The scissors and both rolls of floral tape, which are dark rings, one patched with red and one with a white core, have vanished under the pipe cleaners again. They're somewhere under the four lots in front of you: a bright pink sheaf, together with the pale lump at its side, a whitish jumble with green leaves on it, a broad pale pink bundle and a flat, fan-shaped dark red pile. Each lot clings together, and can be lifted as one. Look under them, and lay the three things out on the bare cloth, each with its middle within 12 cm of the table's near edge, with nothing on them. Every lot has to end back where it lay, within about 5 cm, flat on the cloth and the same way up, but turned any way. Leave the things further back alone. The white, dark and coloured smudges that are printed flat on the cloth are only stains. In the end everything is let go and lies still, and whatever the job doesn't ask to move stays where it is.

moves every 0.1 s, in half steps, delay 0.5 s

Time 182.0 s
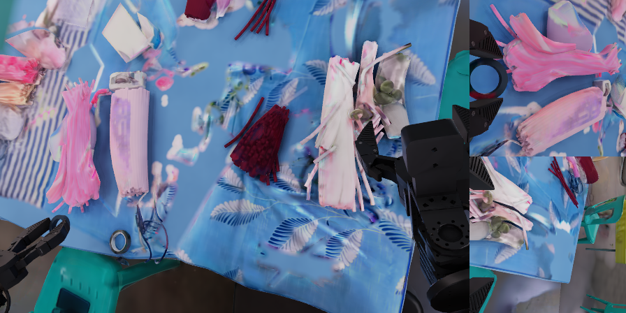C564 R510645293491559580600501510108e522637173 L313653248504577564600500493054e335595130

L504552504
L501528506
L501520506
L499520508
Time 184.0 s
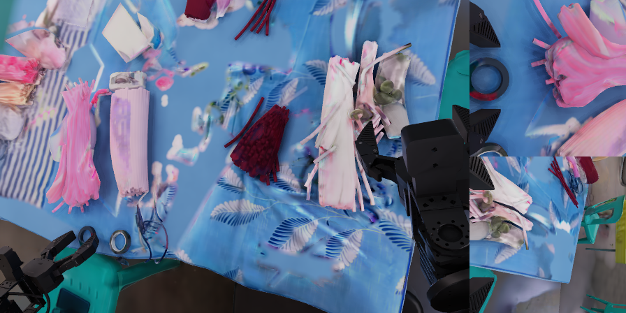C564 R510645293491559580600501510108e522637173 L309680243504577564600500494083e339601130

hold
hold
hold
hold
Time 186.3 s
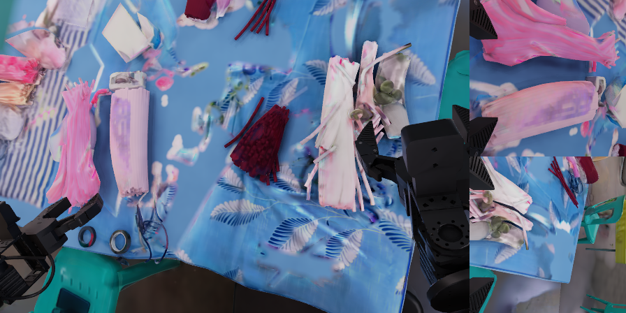C564 R510645293491559580600501510108e522637173 L332658268495577564600501507100e337615148

L526514521
L520520518500498498500e493498509
L517524512e492494503
L514524504
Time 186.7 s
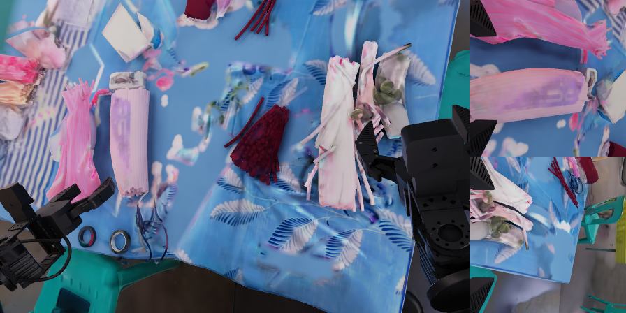C564 R510645293491559580600501510108e522637173 L340657277492576564599500512105e338621158

L512520503
L509514507
L509512507498498500500
L509512507
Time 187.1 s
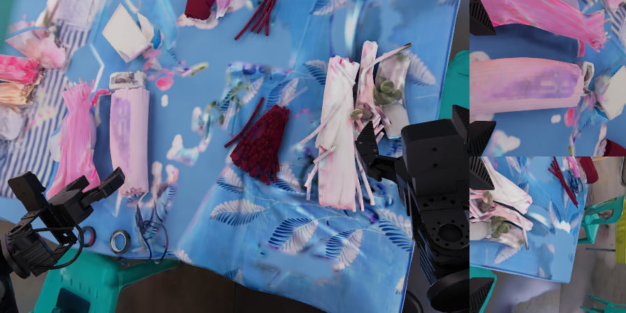C564 R510645293491559580600501510108e522637173 L345658282491576565599500514106e337622162

L511514507
L508510503
L506506499
hold
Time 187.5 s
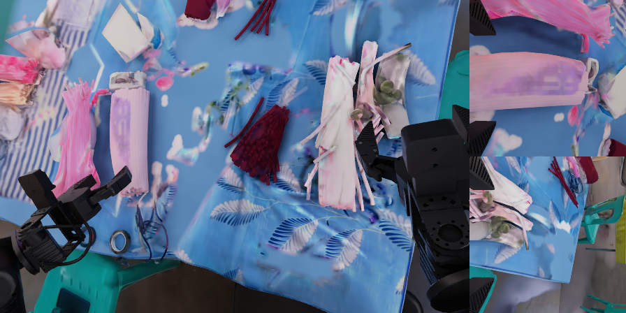C564 R510645293491559580600501510108e522637173 L347662283491576564599500514106e337622163

hold
hold
hold
hold
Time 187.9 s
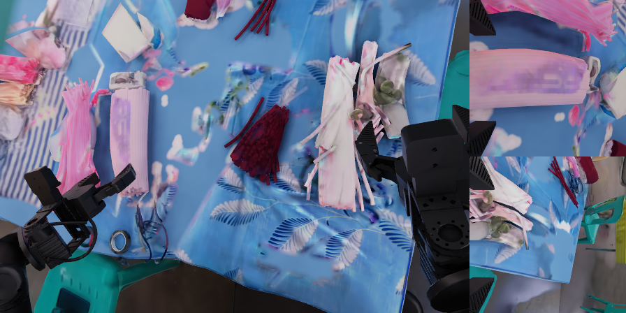C564 R510645293491559580600501510108e522637173 L348663284490577564599500514106e338623164

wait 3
L502522504
L505540507
L508546503498498500500
L506526501
L504520500
L500520502
L500524498
L500520496
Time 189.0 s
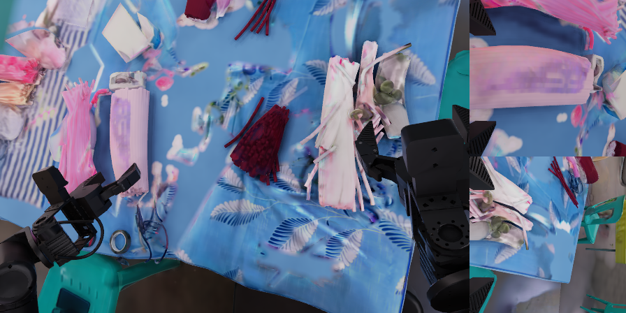C564 R510645293491559580600501510108e522637173 L348668285490576564599500515106e338624164

L500518498
L500518498
L500518498
L498516498
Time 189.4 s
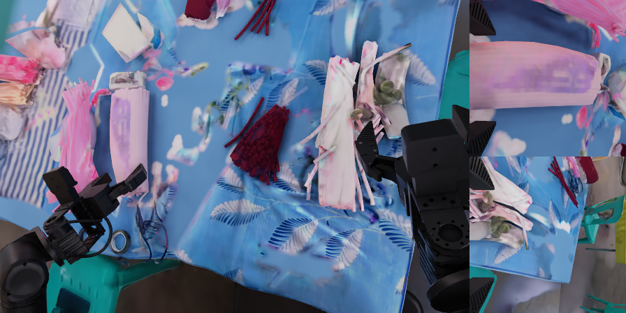C564 R510645293491559580600501510108e522637173 L349672286490576564599500515106e339624163

L498510498500500500460
L500504498500500500460
L500502500500500500460
L500504498498500500460
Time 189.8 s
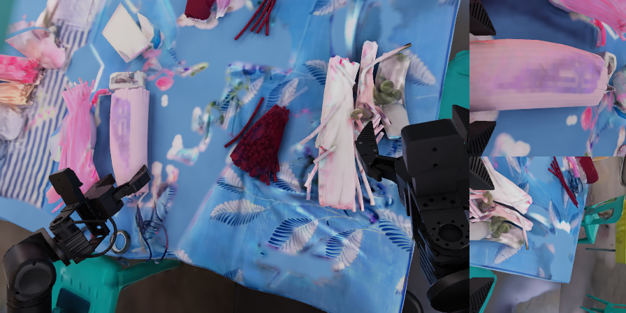C564 R510645293491559580600501510108e522637173 L349676285490576564599500515106e340624163

L500504498498500500460
L500504498500500500460
L500502498500500500460
hold
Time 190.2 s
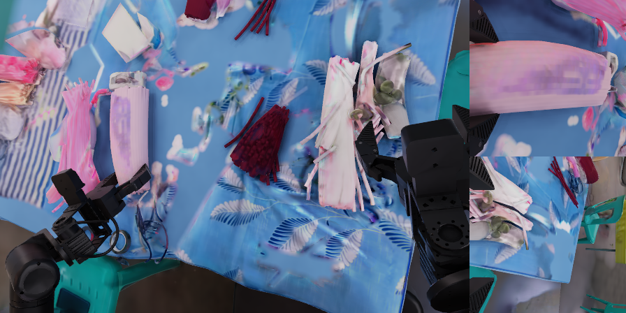C564 R510645293491559580600501510108e522637173 L349677285490576564599500515086e340624162

hold
hold
hold
L498456500
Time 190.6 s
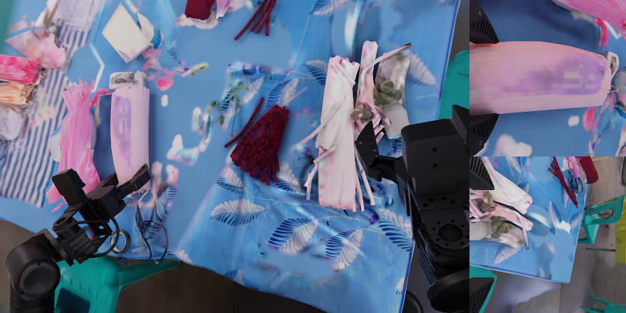C564 R510645293491559580600501510108e522637173 L349677285490576564599500515085e340624162

L498410500
L504388515
L510392521506500503490
L538430522
L553456528506500501490
L546482517e498502520
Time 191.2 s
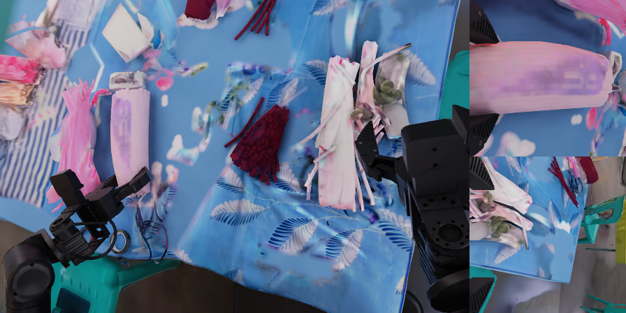C564 R510645293491559580600501510108e522637173 L350674283491578562599500515085e340624163

L546496517e500502514
L556508517
L579512517
L574512521
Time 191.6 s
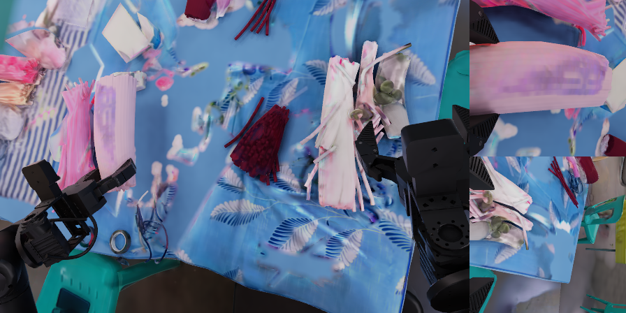C564 R510645293491559580600501510108e522637173 L354658285490578562599501515085e340626170

L572514520
L560514517
L547526515
L533536514
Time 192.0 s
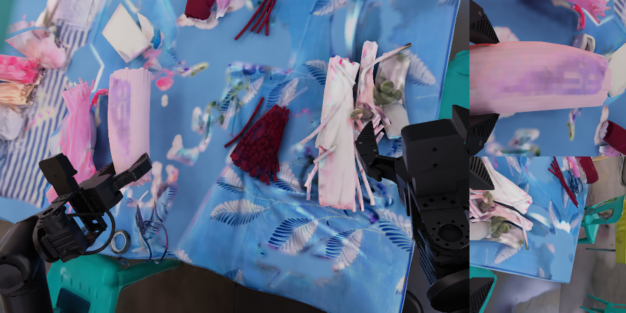C564 R510645293491559580600501510108e522637173 L363659288490577562599501515085e341628174

L529536507
L516530504
L504528502
L500524500
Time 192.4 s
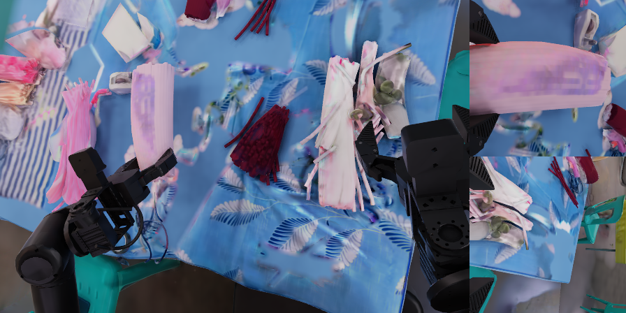C564 R510645293491559580600501510108e522637173 L378664291490577563599500514085e349633178

L500518502
L500514502
L498512502
L498512502
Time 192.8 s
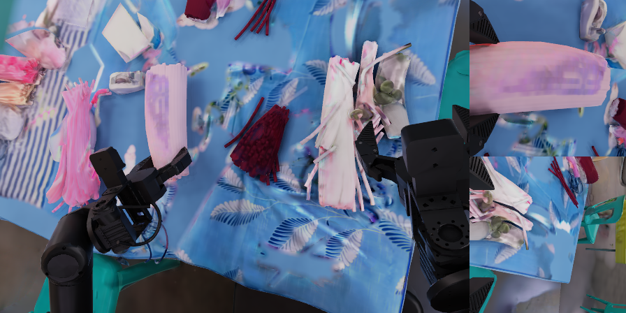C564 R510645293491559580600501510108e522637173 L382670292491577563599500514085e351634178

L498512504
L498512502
L498506500500500500524
L498502500500500500524
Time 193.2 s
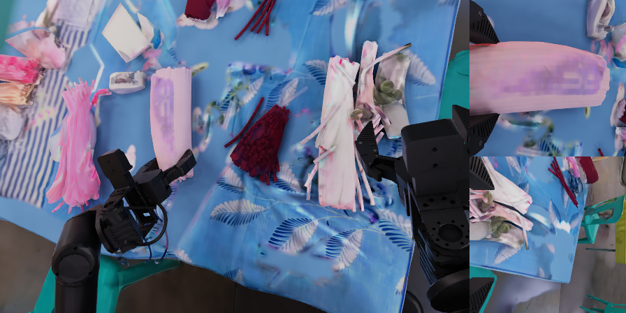C564 R510645293491559580600501510108e522637173 L382675292491577563599500514085e352634176

L498502500500500500522
L498498502502500500511
L496498502
hold
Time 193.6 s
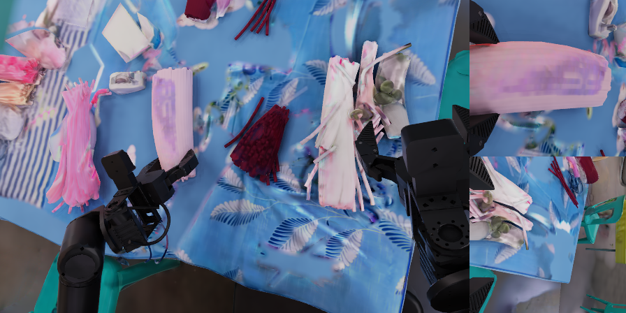C564 R510645293491559580600501510108e522637173 L382677292491577564599500515085e352634176

hold
hold
hold
hold
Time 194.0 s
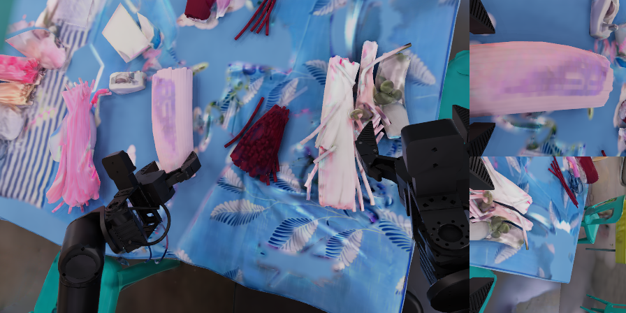C564 R510645293491559580600501510108e522637173 L382678292491577563599500514108e351634175

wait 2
R474514497494504499500 L500478500
R449528492488508499500 L500454500
R422532493486506502500 L499438506
R448518498492502501500 L499458508
R450518498492504501500e472502517 L499460506
R472514497494504499500e491500511 L500474502e509504513
R480508500e501500506 L499484506e509504509
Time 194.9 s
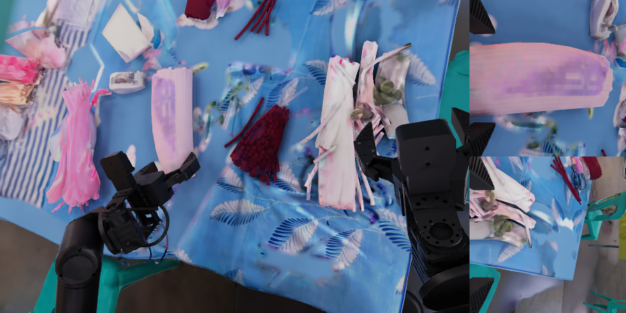C564 R508647293495561579600500507108e519637174 L382675291491577563599500514108e351634176

Re512498501 L500498502e506502505
Re514498502 Le502502504
Re516498502 Le502500504
R478514497494506499500 L502476502
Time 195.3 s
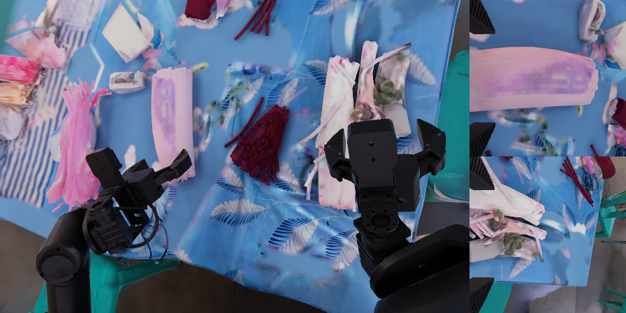C564 R499651292498566575600500503108e510639178 L382668291491577563599500514108e351634178

R476512497494504499500e481500512 L502476502e504502515
R472504499e503498506 L499484506e503500510
Re522498503 Le502500504
R478512496494504499500 L500480500
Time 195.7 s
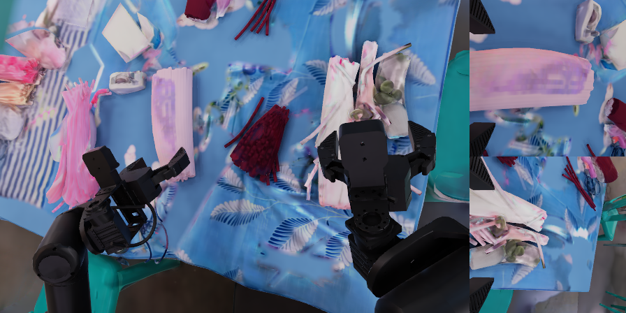C564 R496652291497567574600501504108e511639178 L382666292491576564599500514108e352634179

R478512496494504499500e491500507 L500480500e501500512
R470508497e501500506 L499480506
R496506500498500500494e518498502 L500494502e501500508
R476512495494502501494 L498496502
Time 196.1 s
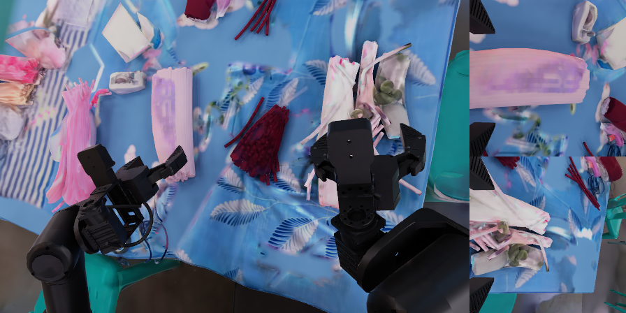C564 R493653291498569572600501502108e508639180 L382663292491576564599500514108e352635180

R484510498496504500495e501500506 Le500500504
R470512495496502502500e499500506
R486510496e511498505 Le500500504
R476510495496500502500
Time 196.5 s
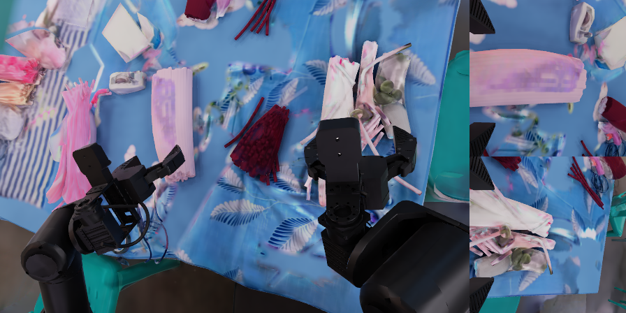C564 R490655291500571571600500500108e508638181 L382660292491577564599500514108e353635181

R480510496494502499500
R476512495494502501500
R478508496e521498510
R484508496496502500500e533496510
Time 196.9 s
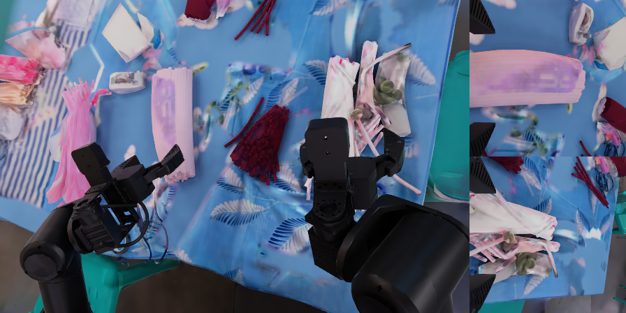C564 R488657290502572569600500497102e507638182 L382660292491576564599500515108e353635182

R489512495
R484510496496502500500
R487510494
R491506495e533496512
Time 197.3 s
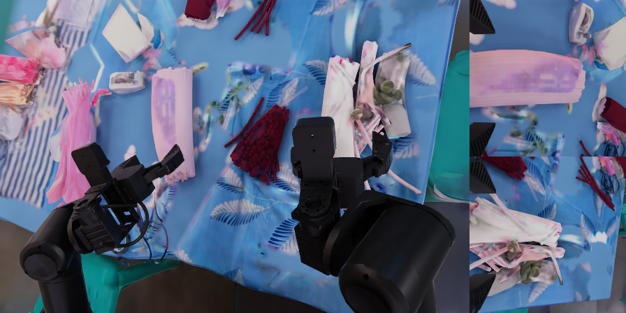C564 R483659290502575567600501496102e505638183 L382660292491576564599500514108e353635182

R496504496e537494512
R504506496
R498502496
R500502496
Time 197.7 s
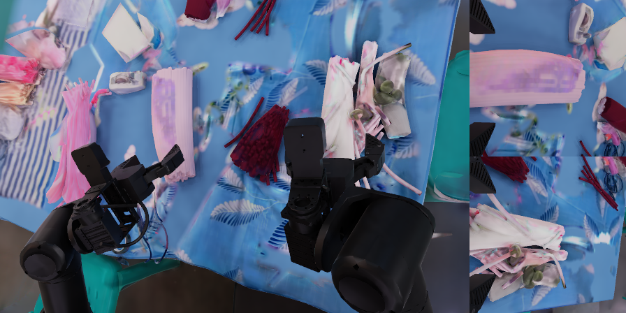C564 R480660290504576565600500495102e508638184 L382660292491576564599500514108e353635182

R500502496
R500502496
hold
hold
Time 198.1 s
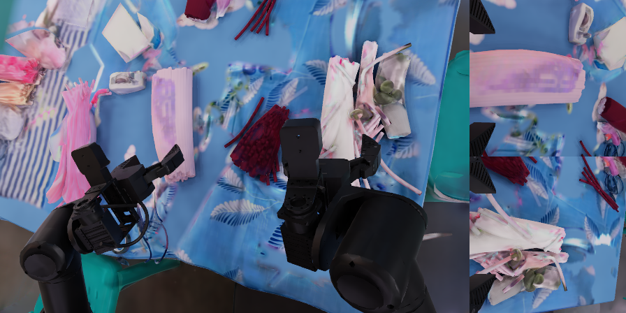C564 R479660290504576565600500495102e511637185 L382660292491576564599500514108e353635182

hold
R500526496
R499546492498502500500
R500552486
